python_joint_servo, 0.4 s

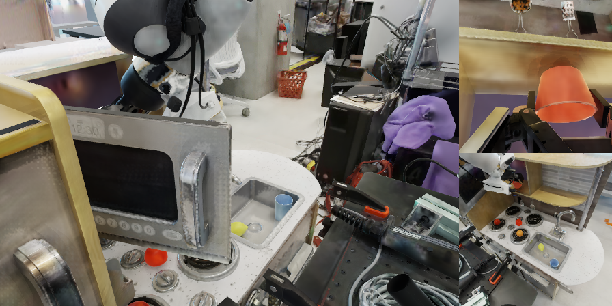R joints 34 36 -21 -105 127 173 -116, 707 119 283, 67 17 -72, -24 97 0, 58. Camera 223 405 524, 53 -70 -48, -80 -61 0
arm.servo_j([0.593, 0.628, -0.359, -1.839, 2.219, 3.018, -2.027])
arm.gripper.move(0.058)

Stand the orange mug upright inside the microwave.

arm.servo_j([0.608, 0.694, -0.370, -1.779, 2.247, 3.032, -2.014])
arm.gripper.move(0.018)
